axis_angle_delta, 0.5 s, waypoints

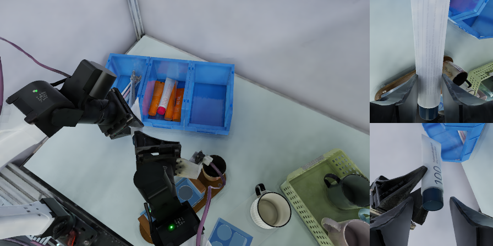R 280 187 224, 68 64 -37, -38 -12 -91, 47. L 310 234 214, 50 -5 -87, 75 -48 46, 27. Camera 149 -28 770, 38 24 -89, 52 -86 -2

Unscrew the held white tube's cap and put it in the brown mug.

right position: -0.1 0.0 0.0; rotation: 0.68 -0.73 -0.05 0.6; gripper: 0.0
left position: 0.0 0.0 0.0; rotation: 0.89 0.18 -0.41 0.3; gripper: 0.0
